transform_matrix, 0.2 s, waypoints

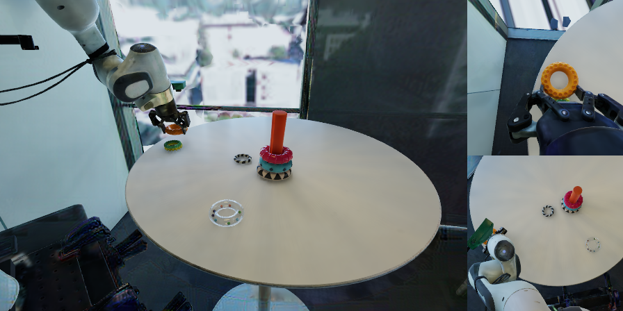R 570 409 41, 30 29 -91, 68 -73 -1, 77. Camera 190 -439 394, 55 70 -46, 78 -63 -2
matrix: 0.668 0.681 0.298 0.570 0.617 -0.732 0.289 0.409 0.415 -0.009 -0.910 0.041; gripper: 0.077

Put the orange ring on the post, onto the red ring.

matrix: 0.654 0.695 0.298 0.585 0.632 -0.719 0.290 0.333 0.415 -0.001 -0.910 0.101; gripper: 0.055
